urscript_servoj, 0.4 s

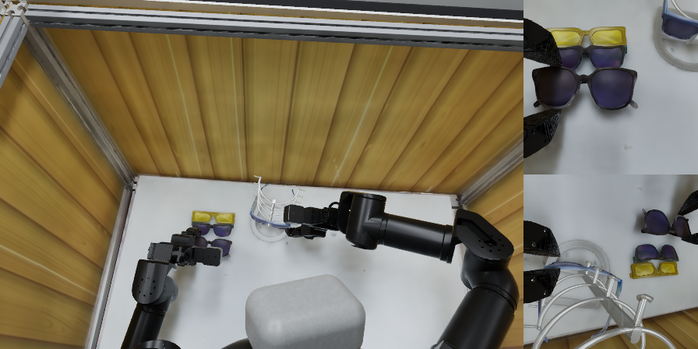R joints -81 -42 104 -107 -47 38 15, 450 -32 98, 21 47 -86, 98 -8 20, 14. L joints 10 25 -3 -117 -61 8 -75, 399 251 47, 36 -17 -92, -92 9 -38, 55. Camera 41 60 1270, 45 -1 -89, 2 -100 1
servoj([-1.4168, -0.7264, 1.8098, -1.8732, -0.8246, 0.6614, 0.2566]) # right
rq_move(217) # right
servoj([0.1831, 0.4440, -0.0581, -2.0373, -1.0625, 0.1419, -1.3039]) # left
rq_move(104) # left

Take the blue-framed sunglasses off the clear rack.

servoj([-1.4161, -0.7255, 1.8246, -1.8600, -0.7944, 0.6509, 0.2589]) # right
rq_move(214) # right
servoj([0.1485, 0.4400, -0.0743, -2.0109, -1.0762, 0.1588, -1.3370]) # left
rq_move(133) # left
